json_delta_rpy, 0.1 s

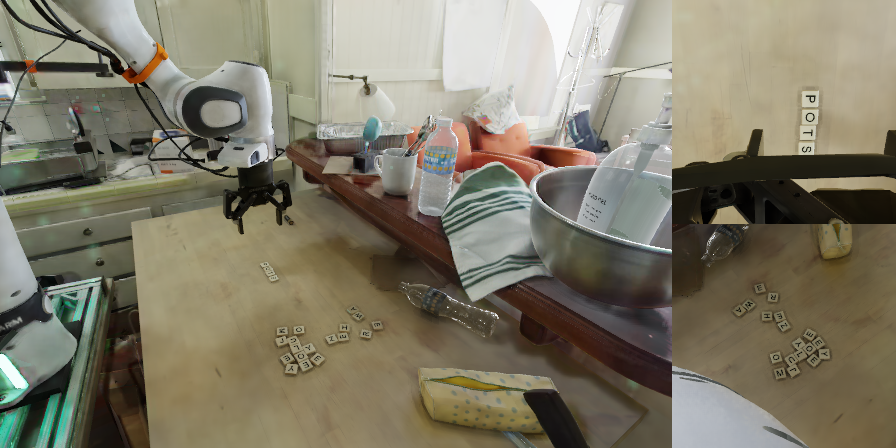R 441 97 104, 0 -1 -100, 100 9 0, 88. Camera 300 -608 472, 38 81 -45, 91 -42 1

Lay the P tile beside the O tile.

{"done": true}
